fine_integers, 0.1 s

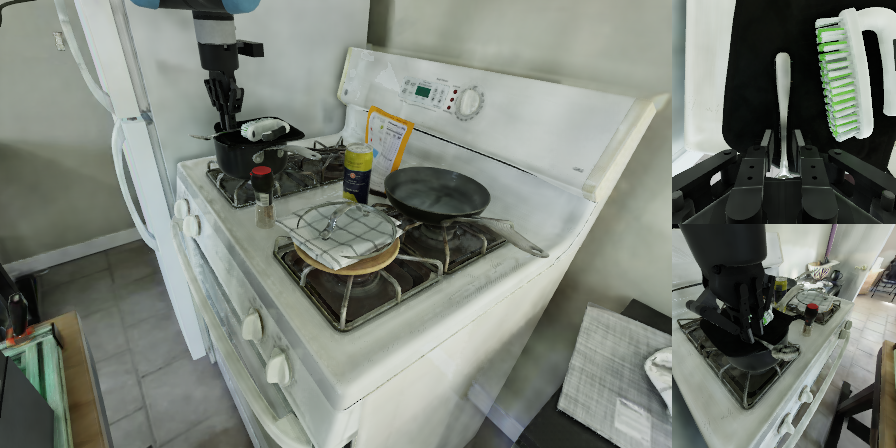R 480 385 152, 0 0 -100, 16 -99 0, 19. Camera 245 -358 373, 50 67 -55, 82 -57 4
48033,38536,15172,31309,2462,-1,1892

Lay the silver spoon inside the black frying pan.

48033,38535,14797,31313,2460,-7,1895
